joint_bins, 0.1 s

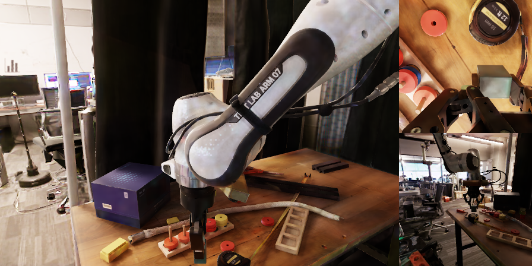R joints 11 6 5 -134 -3 140 -26, 495 138 64, 0 -3 -100, -68 73 -2, 35. Camera 121 479 461, 71 -66 -25, -69 -73 -3

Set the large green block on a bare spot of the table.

128 128 128 127 127 129 129 0
